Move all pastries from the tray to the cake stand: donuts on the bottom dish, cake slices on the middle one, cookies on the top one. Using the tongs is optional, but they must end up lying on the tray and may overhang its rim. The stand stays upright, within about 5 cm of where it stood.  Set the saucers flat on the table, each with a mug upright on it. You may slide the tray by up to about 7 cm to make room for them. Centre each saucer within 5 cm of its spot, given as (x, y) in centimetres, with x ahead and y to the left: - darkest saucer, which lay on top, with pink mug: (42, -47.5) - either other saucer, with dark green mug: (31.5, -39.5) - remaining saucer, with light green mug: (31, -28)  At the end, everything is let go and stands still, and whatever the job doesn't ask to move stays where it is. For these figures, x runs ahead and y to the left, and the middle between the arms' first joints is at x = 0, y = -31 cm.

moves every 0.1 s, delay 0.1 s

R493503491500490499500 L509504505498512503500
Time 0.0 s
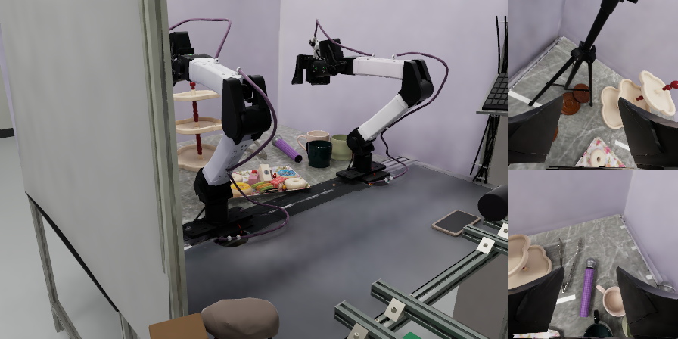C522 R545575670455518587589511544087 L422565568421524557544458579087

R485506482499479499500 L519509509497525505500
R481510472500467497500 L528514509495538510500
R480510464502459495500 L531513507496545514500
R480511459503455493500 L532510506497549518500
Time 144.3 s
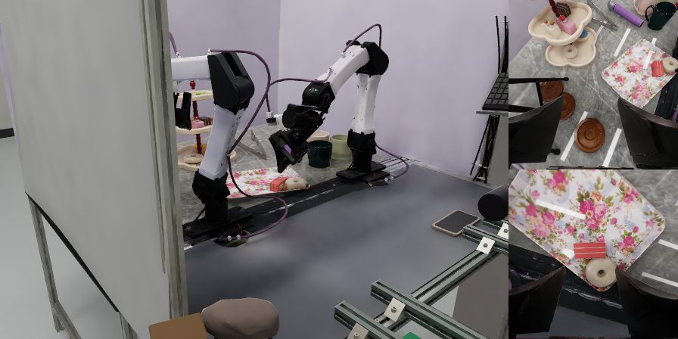C522 R523627577444575535554501584083 L441588567536534587591505460085

L503498499500500496500
L502500499
hold
hold
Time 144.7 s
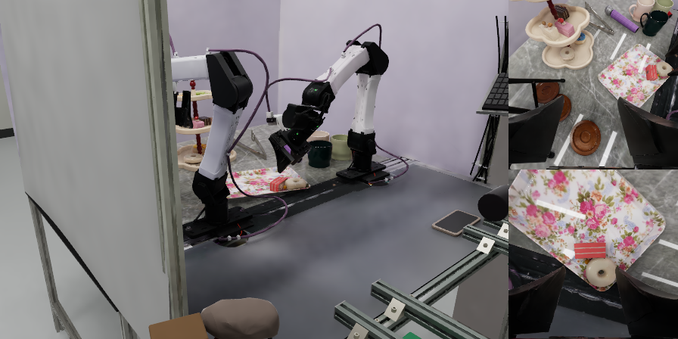C522 R523627577444575535554501584083 L442588567538532587592501460085

hold
hold
R493512499498499501500
R486523499497497502500
R485532502497497501500
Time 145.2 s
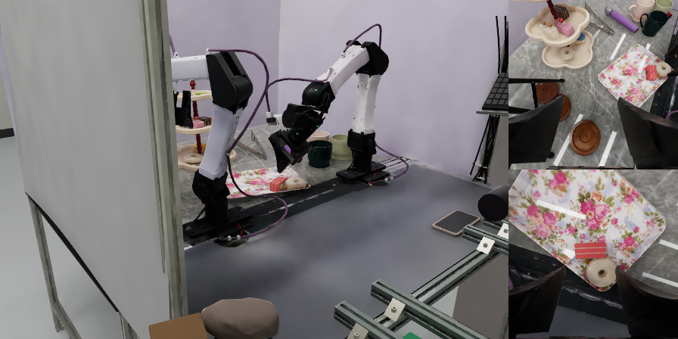C522 R522627576443575534554502584083 L442588566538532587592501460085

R490540507500496498500
R494537508500496497500
R495531506500496497500
R495526504499497498500
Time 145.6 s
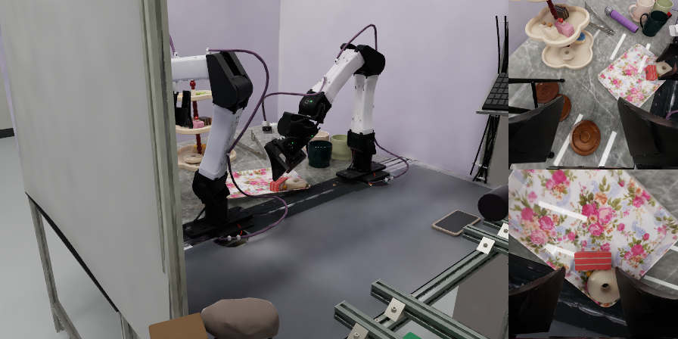C522 R519635578442574534553503585083 L442588566538532587592501460085

R496524504499498498500
R499521503499498497500
R502517503499498497500
R503513503499498497500
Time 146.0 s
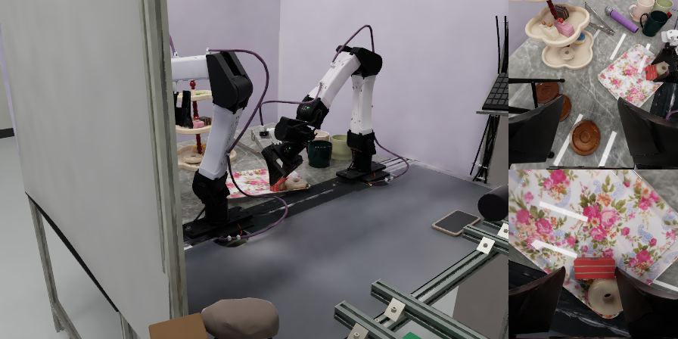C522 R517639578442574534553503585083 L442588566538532587592501460085

R505512503500498497500
R506512504500498496494
R506512505500498496494
R506511504500499496488
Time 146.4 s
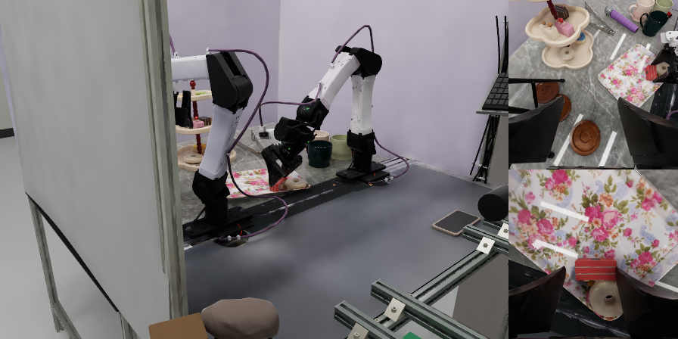C522 R517640578441574533552503585080 L442588566538532587592501460085

R503507502500499498488
R501503499500499499488
R500501499500499500488
R500500500500500500488
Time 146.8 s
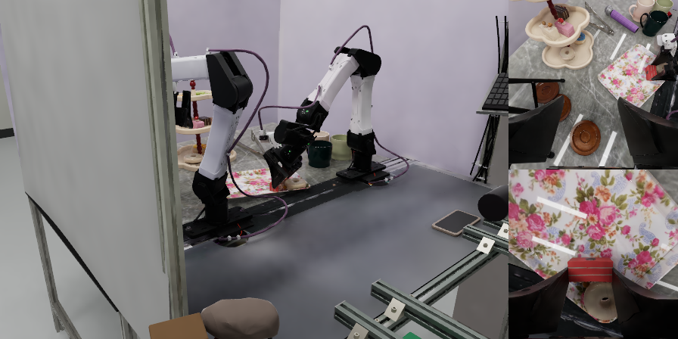C522 R518642579443576532551502586066 L442588567538532587592501460085

R500499500500500500488
R500500500500500500488
R500500501500500500488
R500500501500500500494
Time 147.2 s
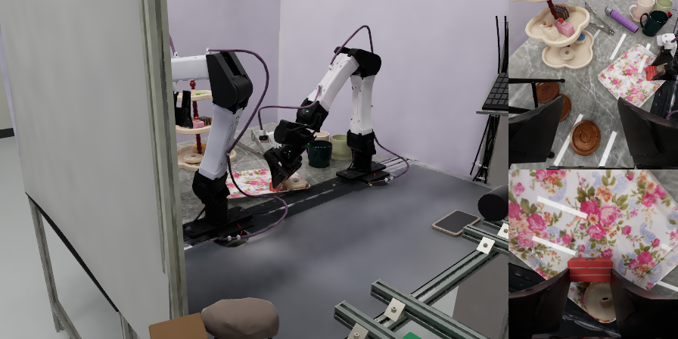C522 R518642579443576532551502586062 L442588567538532587592501460085

R500499501500500500494
R502490502501501500494
R504480503501501499504
R503468502
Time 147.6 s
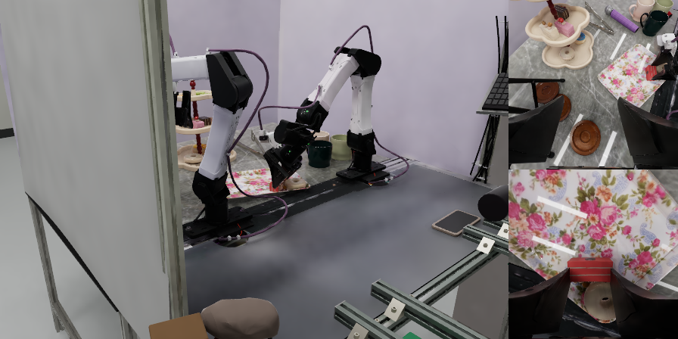C522 R518642579443576532551502586062 L442588566538532587592501460085

R500456501
R497454498499501502500
R497460498
R500473501
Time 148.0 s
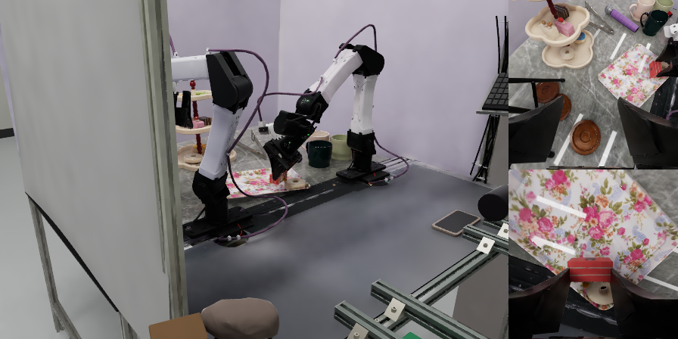C522 R518635579444576532551501586062 L442588566538533587592501460085

R502483501
R501486501
R498486499
R497485498498501503500
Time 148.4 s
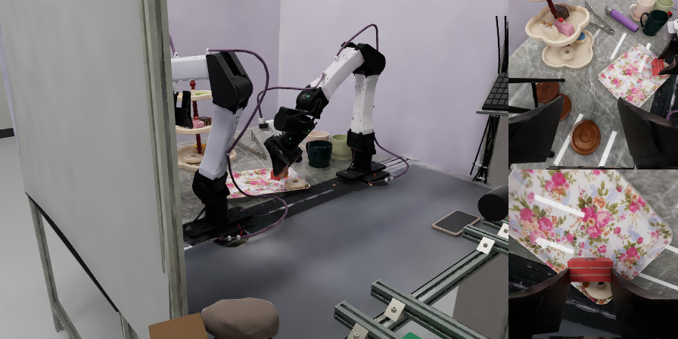C522 R519632579445577533551499586062 L442588566538533587592501460085

R496485498498501503500
R496486498498500504500
R497489498498500503500
R499495500
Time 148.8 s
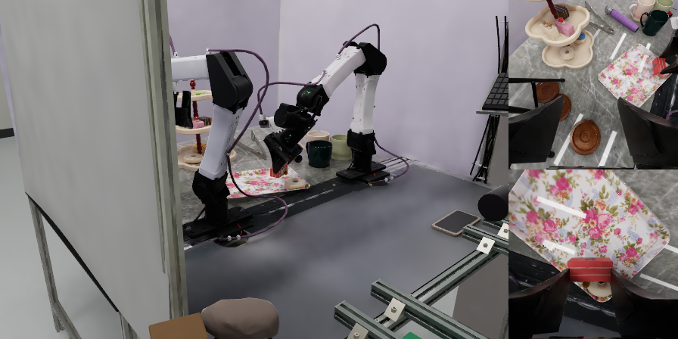C522 R518629579443576532551501586062 L442588566538533587592501460085

hold
hold
R500502500
R499502500
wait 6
R491493512503499503500
R482484525505498506500
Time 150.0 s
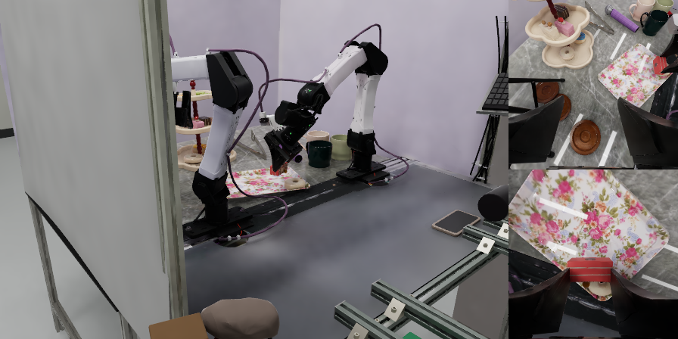C522 R518628579443576532551502586062 L442588566538533587592501460085

R468470544508497511500
R459457556509497516500
R455448564510497520500
R455447565511496521500
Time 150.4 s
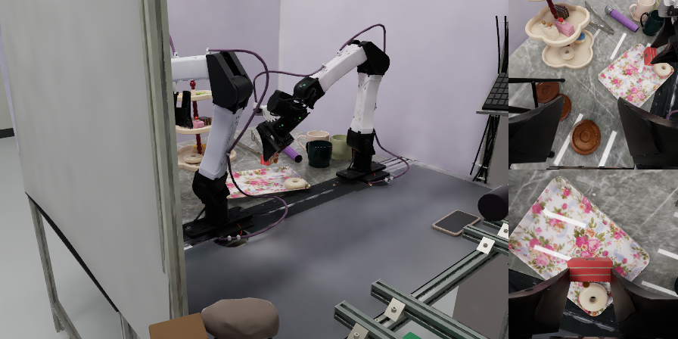C522 R511623590440571536553502585062 L442588566538533587592501460085

R456450563511496520500
R457453560511495519500
R456453558510494518500
R453448557510494520500
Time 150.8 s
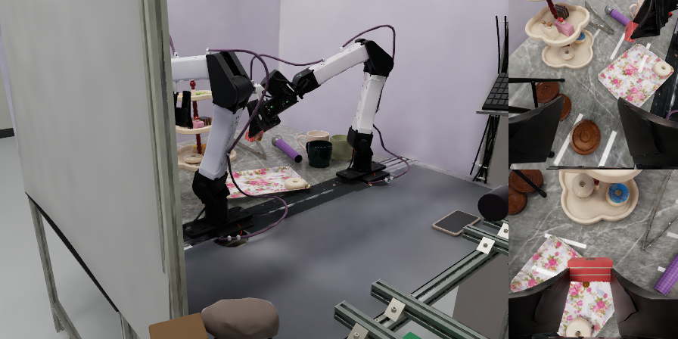C522 R499610613430556544556504583062 L442588566538533587592501460085

R451448554509494520500
R449451551509495519500
R450468539507494514500
R451481530506494511500
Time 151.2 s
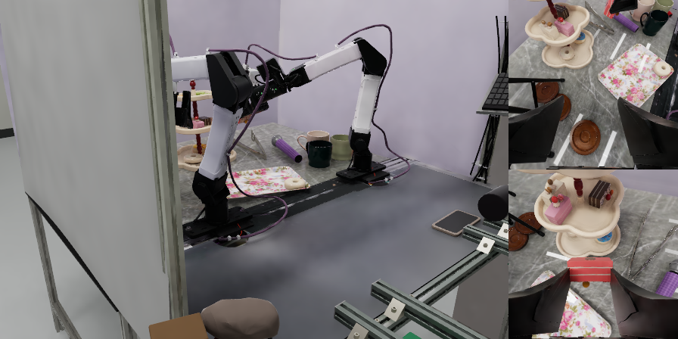C522 R486598635423541550557506582062 L442588566538533587592501460085

R452492521504493508500
R453498517503494507500
R454498517502495506500
R455497517502496507500
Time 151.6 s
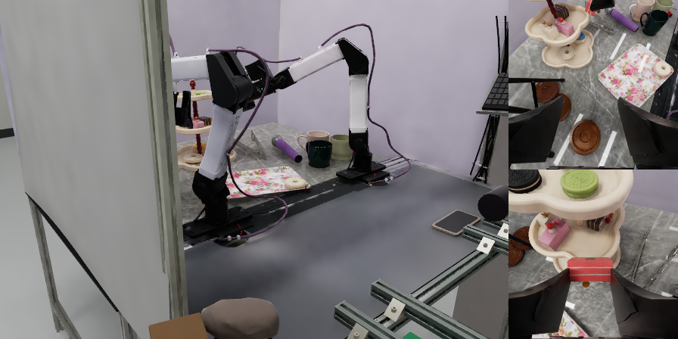C522 R474600644422539549555506584062 L442588566538533587592501460085

R461497514502496507500
R466499512503496507500
R476501507503496506500
R481500503503496506500
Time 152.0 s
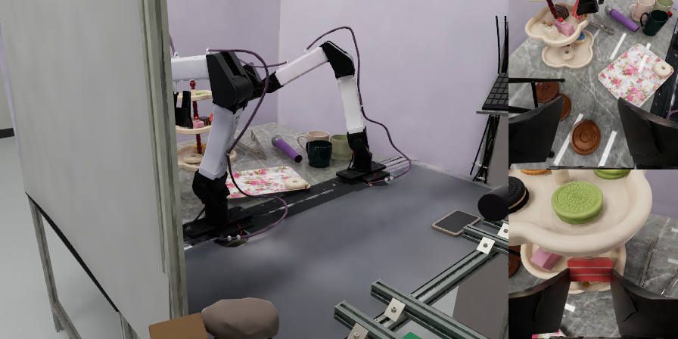C522 R464604649421538548554506584062 L442588566538533587592501460085

R486500501502497506500
R487499500502497506500
R489497500502498506500
R491496499502498505500
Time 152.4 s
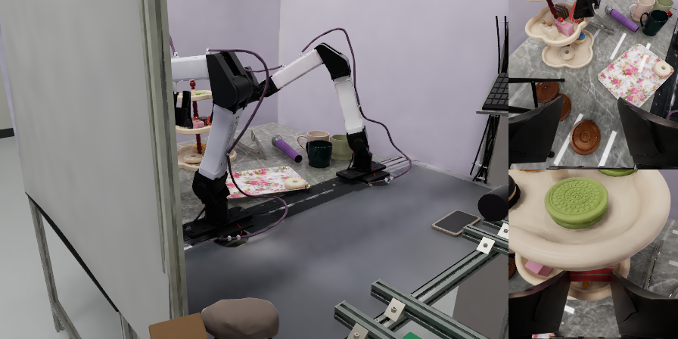C522 R462606650420537547553506584062 L442588566538533587592501460085

R493494499502498504500
R494493499502498504500
R494493499502498504514
R494494499502498504514
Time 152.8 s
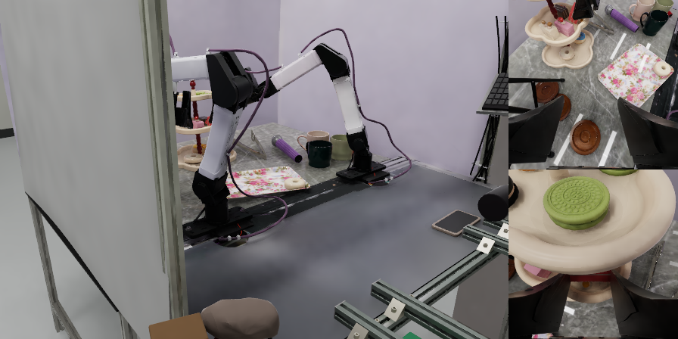C522 R461607650420536548553507584062 L442588566538533587592501460085

R495494499501498504512
R496497498501498502500
R498501498
R500503499
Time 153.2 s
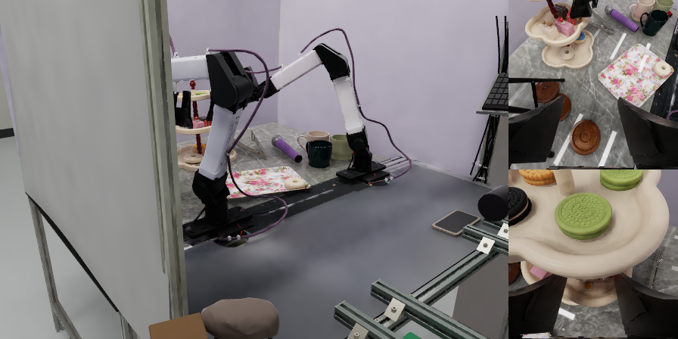C522 R460604650418532547552507585075 L442588566538533587592501460085

R501504499
R501503499
R502503499
R502503500
R502503500
R502503500
R502503500
R502503500
R501502500
R501502500
R501502499
R501502500
R501502500
R501503500
R504494498
R506486497
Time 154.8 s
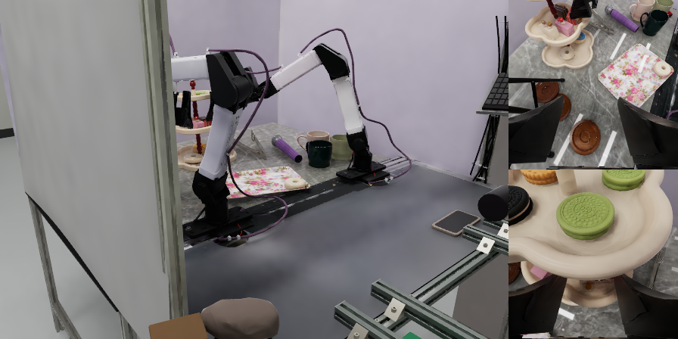C522 R460605650418532546551507586075 L442588566538533587592501460085

R516479491
R525469485
R536461478500500504500
R542456474501501505500
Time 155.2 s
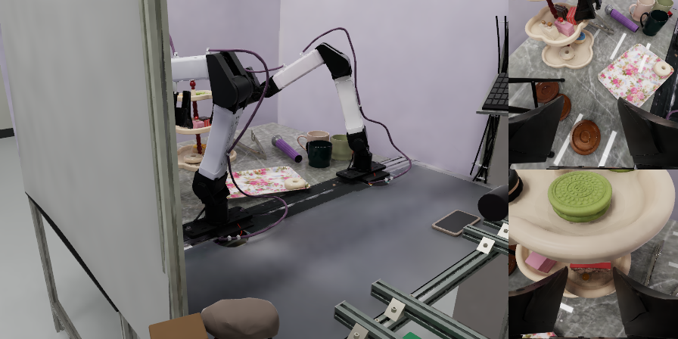C522 R463607649419537546551506586075 L442588566538533587592501460085

R544459470501501505500
R545467470500502504500
R550487464498501499500
R555504457497501495500
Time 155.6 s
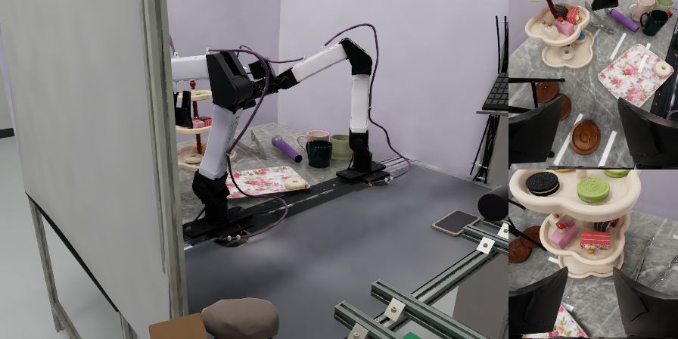C522 R477596639417535544549506587075 L442588566538533587592501460085

R558518449496500492500
R559527445495500490500
R560530447495502489500
R561531449494503489500
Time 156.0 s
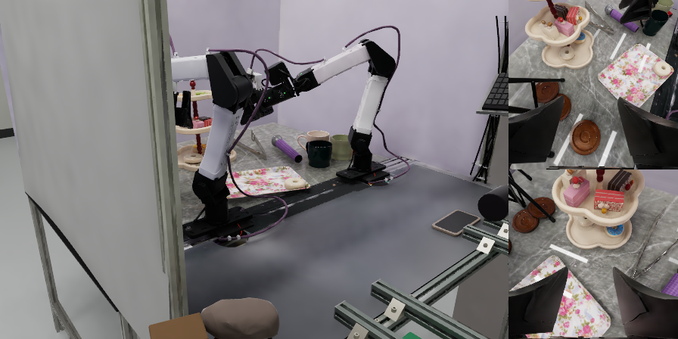C522 R494602622418544538544504590075 L442588566538533587592501460085

R561532450494504489500
R562533452494505489500
R562533452494505489505
R562534453494506489505
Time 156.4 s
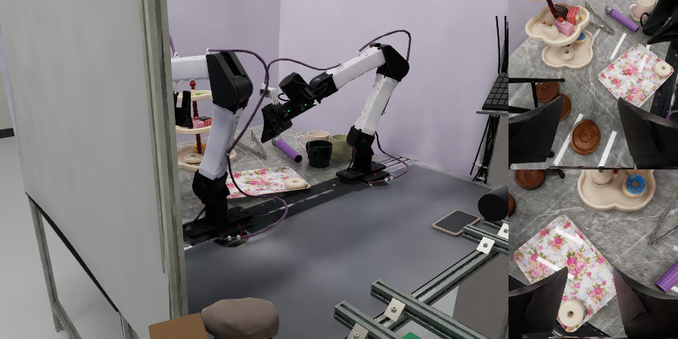C522 R511612602422556530539505592075 L442588566538533587592501460085

R560532455495506490505
R557530458496506491500
R549526465498505492500
R542524472500505493500
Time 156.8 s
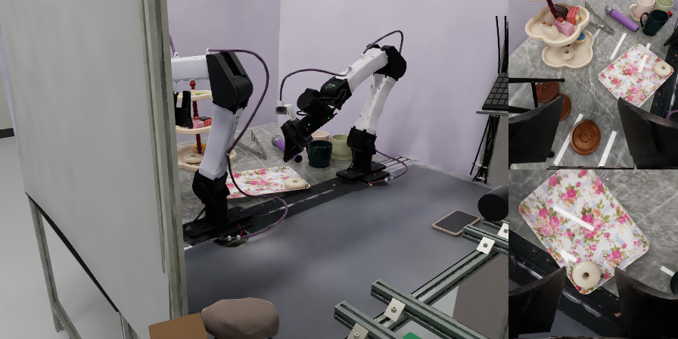C522 R528622582428566521534507594080 L442588566538533587592501460085

R531518484502505495500
R522511491503504498500
R511502500503505501500
R504497505503505502500
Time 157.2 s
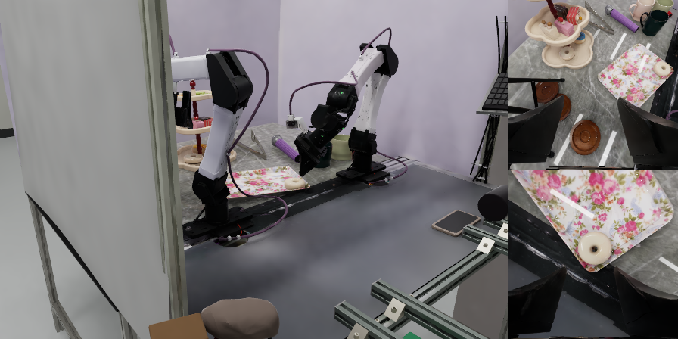C522 R538629574434573519532504594080 L442588566538533587592501460085

R500495508504505503500
R498494508504504503500
R497494507504504504500
R497494507504503504500
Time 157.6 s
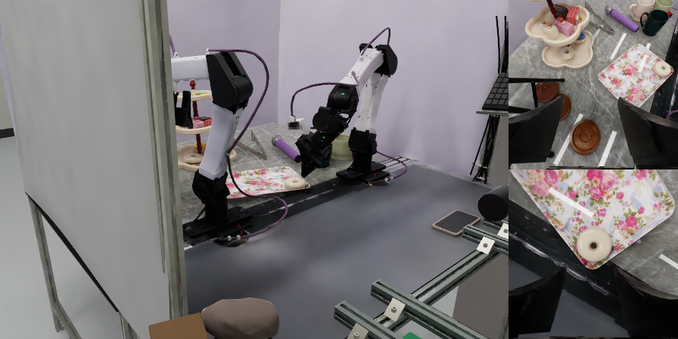C522 R539630574435573521534504594080 L442588566538533587592501460085

R497494505503503503500
R498494503502501503500
R498495500
R498496498
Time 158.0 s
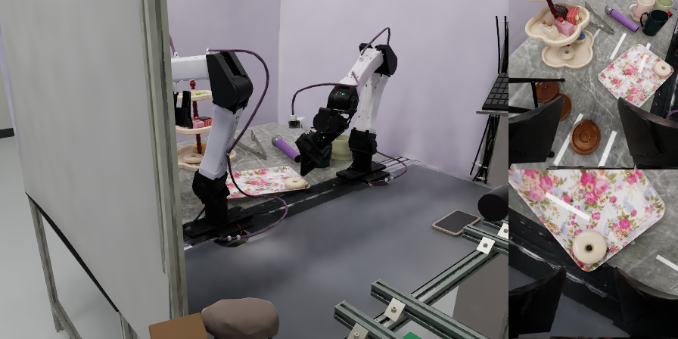C522 R539629576434571524537502593080 L442588566538533587592501460085

R498497498
R499498498
hold
hold
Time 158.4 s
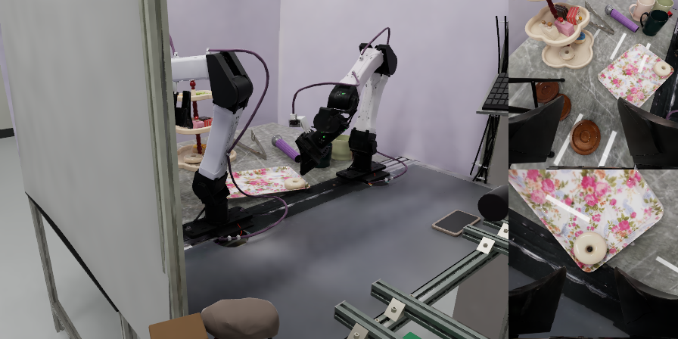C522 R539628576433570525536502593080 L442588566538533587592501460085

R489509497497500502500
R478518496494500504500
R476527499495500504500
R481537505498499501500
R489535504499497498500
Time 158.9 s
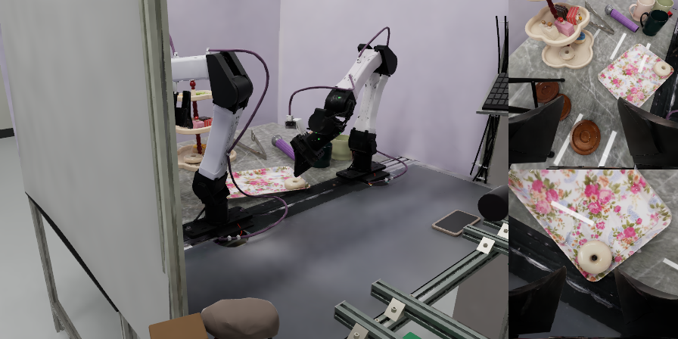C522 R534630575431568524539506592080 L442588566538533587592501460085

R491530502499496497500
R493525500498496497500
R495524500498496497500
R499520500498496497500
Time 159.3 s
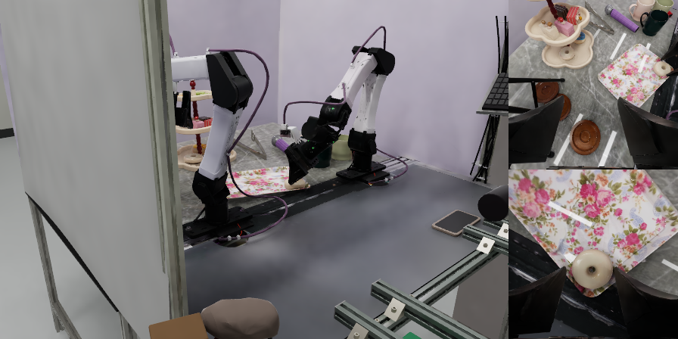C522 R531638578431568526539505592080 L442588566538533587592501460085

R502516499498497497500
R503512498498497497500
R504512499499497497500
R505512500499497496494
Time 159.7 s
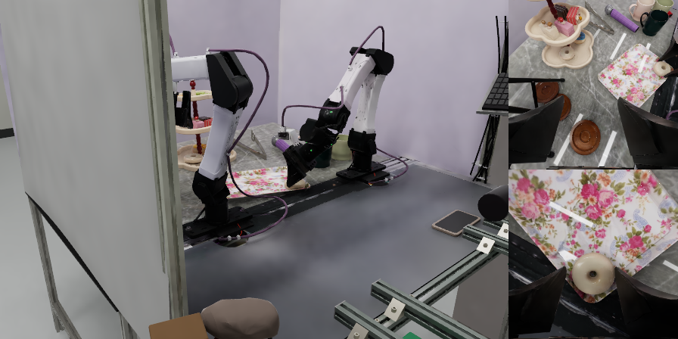C522 R529640578430567525538506592080 L442588566538533587592501460085

R506512500499497496494
R506511501499498496488
R504507500499498498488
R502503499499499499488
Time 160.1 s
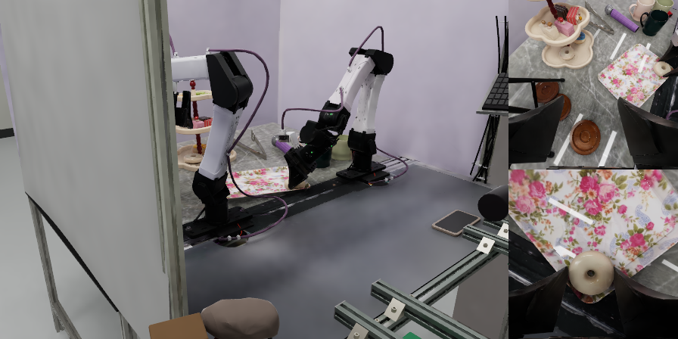C522 R530642578432569524537505593070 L442588566538533587592501460085

R501501499499499500488
R500500499500500500488
R500500499500500500488
R500500499500500500494
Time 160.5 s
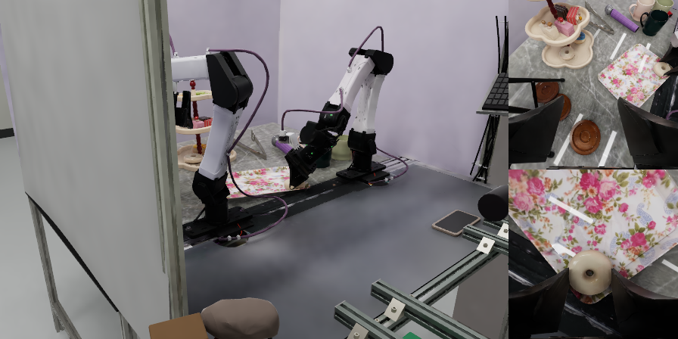C522 R530643578432570523536505593064 L442588566538533587592501460085

R500500500500500500494
R502491501501500499494
R504482503502500498504
R503469502
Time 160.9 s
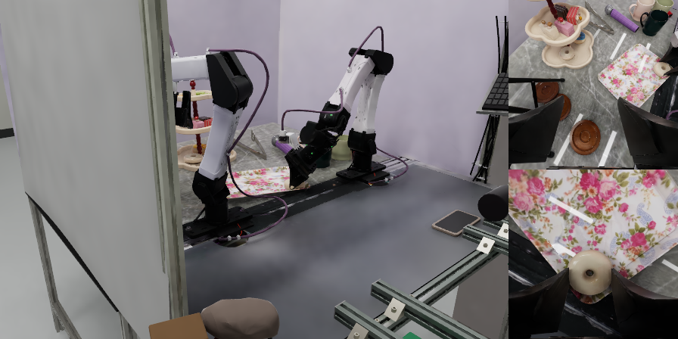C522 R531643578432570523536505593064 L442588566538533587592501460085

R501458501500501499500
R498457500499501501500
R498464501
R501478503
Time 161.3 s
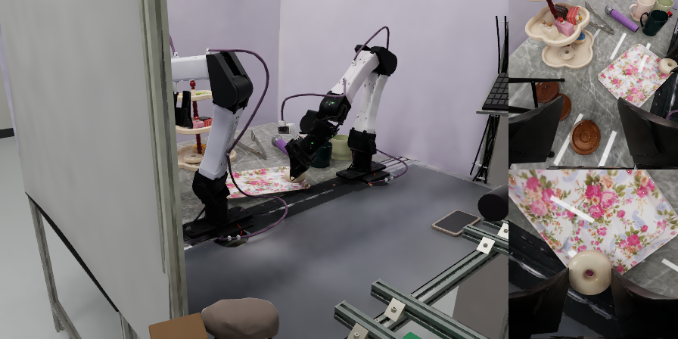C522 R530634577432570521535506593064 L442588566538533587592501460085

R501486504
R500489503
R498489502
R497488500500501503500
